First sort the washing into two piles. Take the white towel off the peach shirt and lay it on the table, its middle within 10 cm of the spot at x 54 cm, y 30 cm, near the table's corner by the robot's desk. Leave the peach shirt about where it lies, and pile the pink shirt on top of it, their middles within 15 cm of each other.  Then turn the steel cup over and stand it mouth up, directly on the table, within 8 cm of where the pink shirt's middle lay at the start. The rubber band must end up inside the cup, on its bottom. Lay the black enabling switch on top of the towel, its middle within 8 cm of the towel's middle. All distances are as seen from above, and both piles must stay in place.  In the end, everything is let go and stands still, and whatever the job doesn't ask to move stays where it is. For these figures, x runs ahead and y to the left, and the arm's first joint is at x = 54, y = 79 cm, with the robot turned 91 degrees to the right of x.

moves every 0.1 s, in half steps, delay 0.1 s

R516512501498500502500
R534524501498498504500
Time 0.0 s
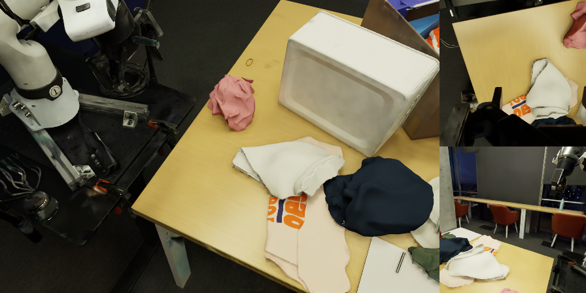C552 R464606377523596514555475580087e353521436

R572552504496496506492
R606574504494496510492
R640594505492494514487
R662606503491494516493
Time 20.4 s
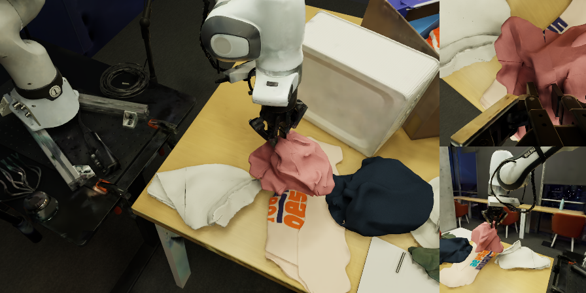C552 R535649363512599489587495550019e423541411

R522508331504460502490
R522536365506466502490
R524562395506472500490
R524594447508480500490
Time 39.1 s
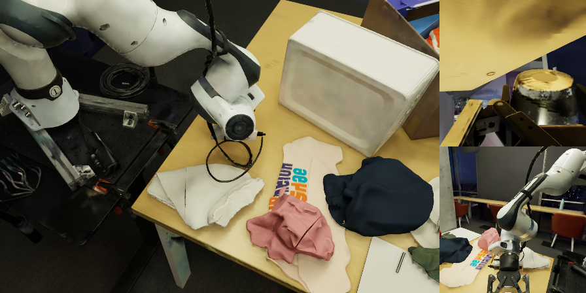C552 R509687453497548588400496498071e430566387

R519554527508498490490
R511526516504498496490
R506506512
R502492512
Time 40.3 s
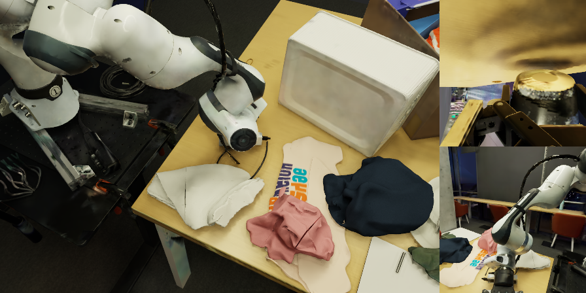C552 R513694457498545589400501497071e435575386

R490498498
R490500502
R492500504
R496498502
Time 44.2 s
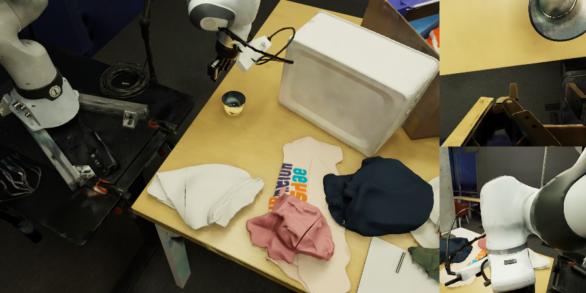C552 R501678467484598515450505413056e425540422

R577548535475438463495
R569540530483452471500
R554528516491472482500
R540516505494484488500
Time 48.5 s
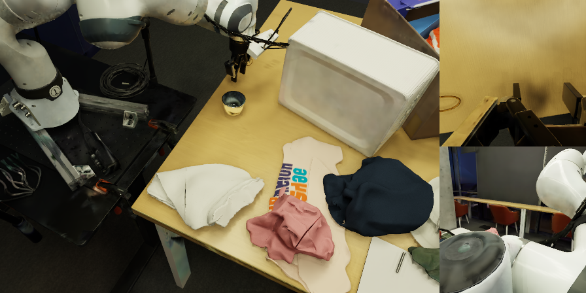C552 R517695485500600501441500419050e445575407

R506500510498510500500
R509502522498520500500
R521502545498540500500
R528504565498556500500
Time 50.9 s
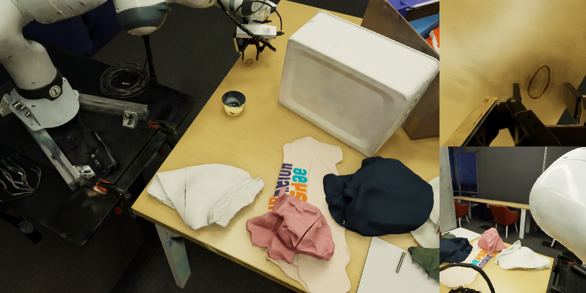C552 R530697515499600500400499505050e451587437

R498496494
R498496496
R498496496
R496496498
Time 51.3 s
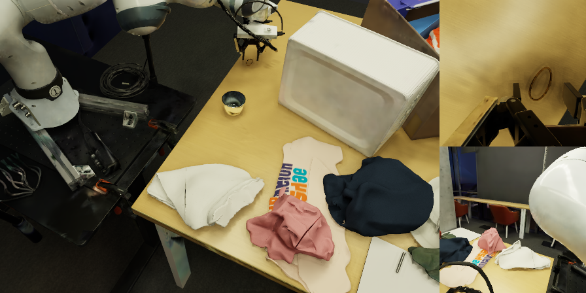C552 R530697515499600500400499505050e451587437

R496498498
R496500498
R494502498
R494502498
R496500500
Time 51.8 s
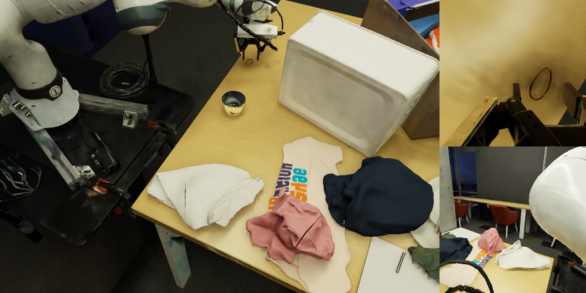C552 R530697514499600500400499504050e451586437

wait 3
R502504502
R502514502
R502522504
R504530504
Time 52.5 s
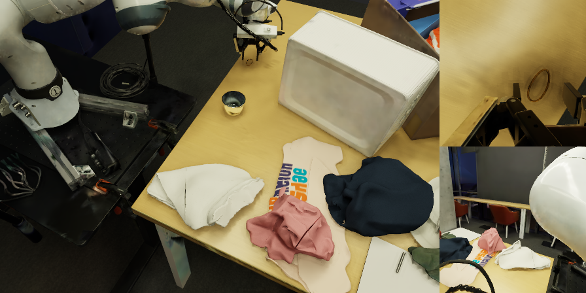C552 R530697514499600499400499504050e451586437

R504530508
R506532512
R507530516
R507530518
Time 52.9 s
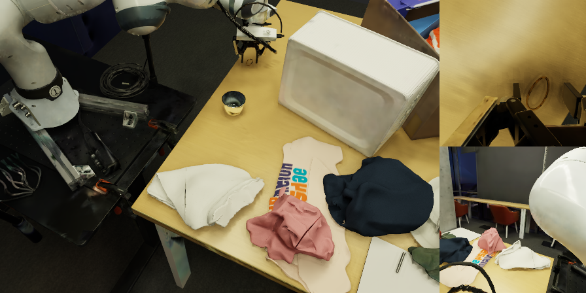C552 R529699512498600498400498504050e451587437

R509530518
R511528518504500496500
R513528518504500496500
R513528518504500496500
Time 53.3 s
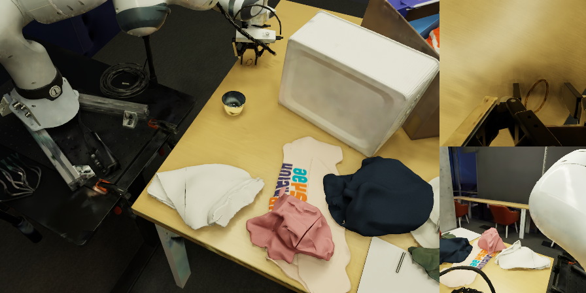C552 R528701512498600498400498504050e451587437

R513530518504500496500
R515530519504500496500
R515532519504500496493
R515534519504500496493
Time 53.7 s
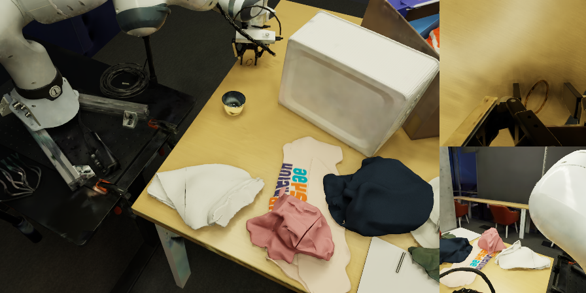C552 R528701512498600498400498504049e451587437

R513536518504500496484
R509536518504500498490
R507536518504500498482
R505536516502500498490
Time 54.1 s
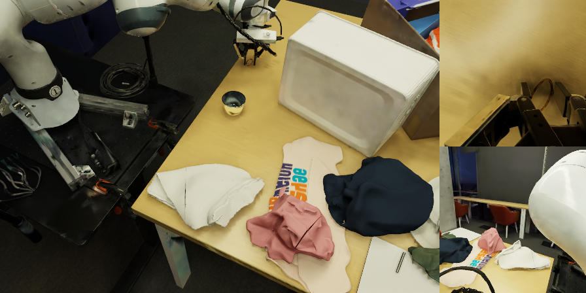C552 R530701512499600499400499505031e451587437

R503538516502500498469
R501538516502500500477
R501538516502500500480
R501538516502500500482
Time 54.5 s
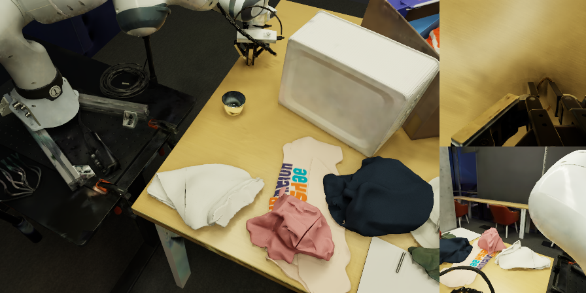C552 R530701512499600499400499505018e451587437

R501538516502500500482
R501538516502500500482
R501540516
R501540516
R500500500500500500490
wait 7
R496484490
R493470482
R478462453500502500490
R462456425500504498490
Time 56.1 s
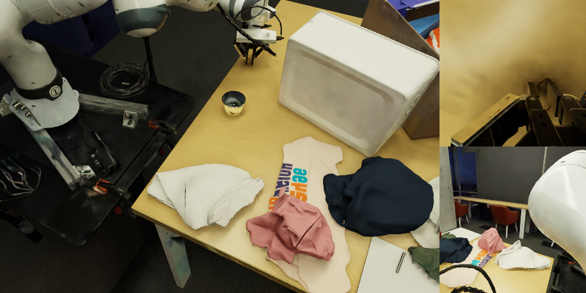C552 R529700511498600500400498505018e451585433

R439456394498506496490
R422456373500508494490
R408450367500510494490
R400440365498512494490
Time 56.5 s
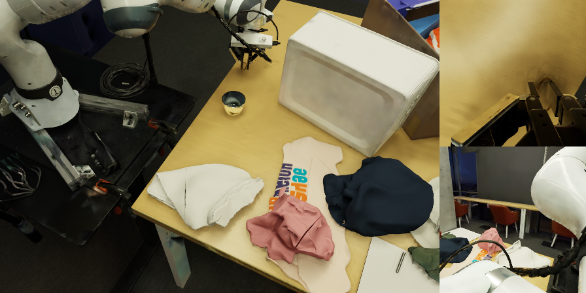C552 R521696496497600501400497507018e447576420

R398426371498512494490
R400412377496514494490
R406408381496514492490
R410406383496514494490
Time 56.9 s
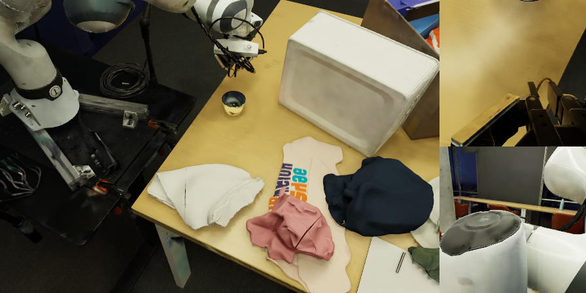C552 R510688480497600502401497511018e439564405

R444428384496516494490
R476448385496516496490
R521474397498514496490
R555494412500512496490
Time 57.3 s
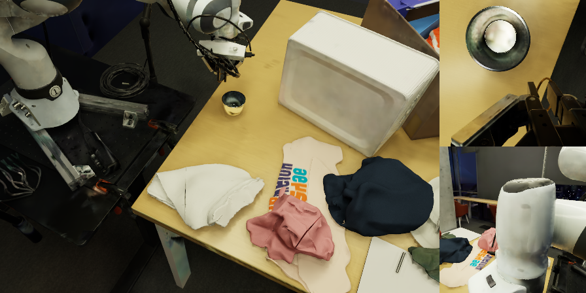C552 R502679462498600499402499518018e427552396

R566502436504510498490
R570506454504508498490
R555502482506504498490
R540500499506502498490
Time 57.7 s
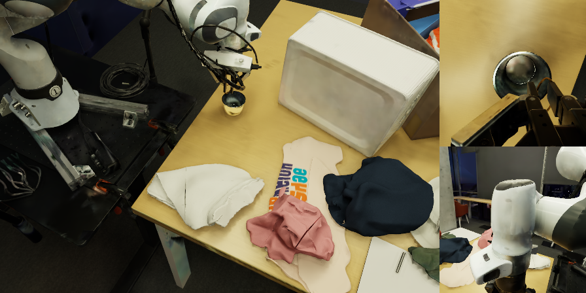C552 R509680449500600498403500523018e425552394

R528500511
R524498513
R522498511
R524498511
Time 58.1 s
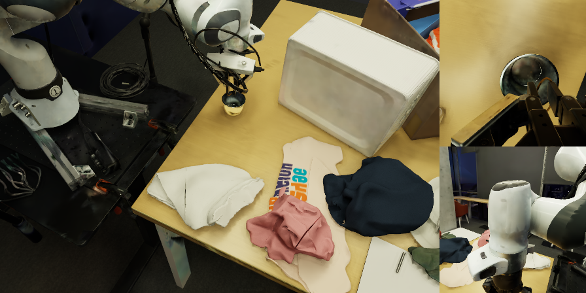C552 R510680449500600499403500523018e426553393

R520498509
R516500507
R508500504
hold
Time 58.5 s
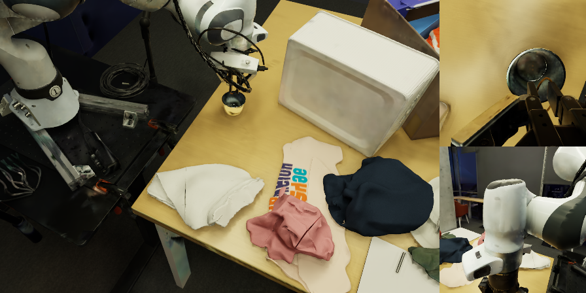C552 R512680450500600500403500523018e427553394

hold
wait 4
R494514490
R491528478
R491550478
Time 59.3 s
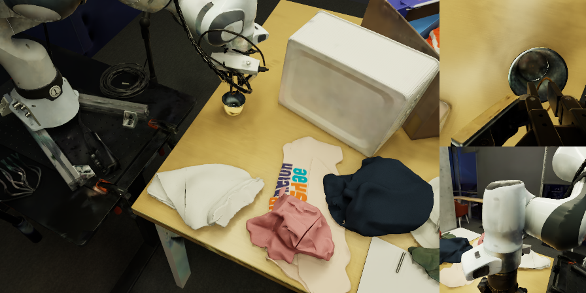C552 R513681449500600500403500523018e428554394

R491568482
R492572492
R496572500
R502548504
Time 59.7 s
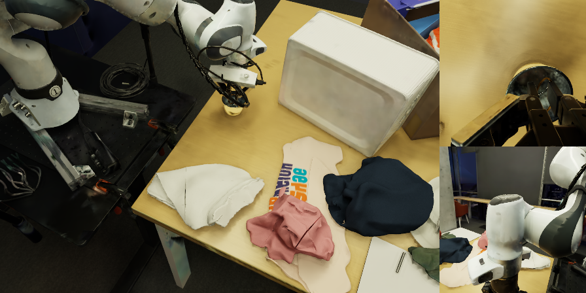C552 R510690446498600502403498523018e429557393

R508528502
R512510500496502496490
R514502496494502496490
R512500496494502496514
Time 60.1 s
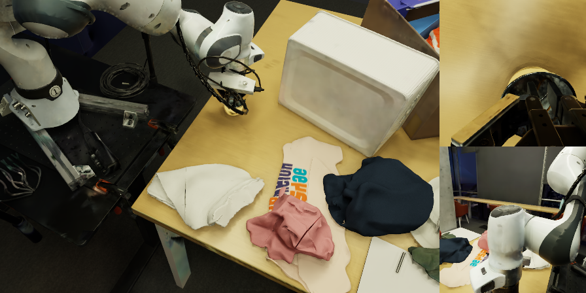C552 R510693447498600503403497522018e431560393

R510500496494502496512
R506502498494502496512
R504502498
hold
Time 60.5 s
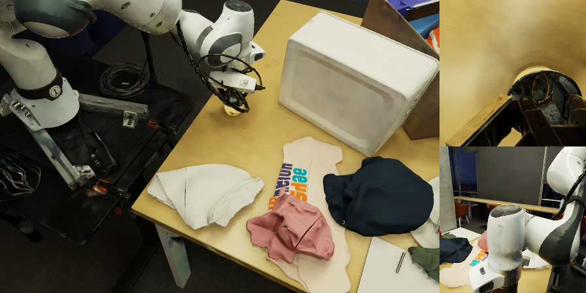C552 R511693447500600500403500523030e431560393

hold
hold
hold
hold
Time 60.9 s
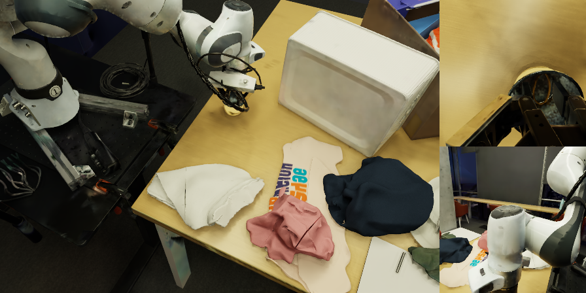C552 R512694447500600500403500523030e431560393

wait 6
R498480500
R498460500
R498420500
R494382496500502502500
R479370469500520502505
R462372445500534502505
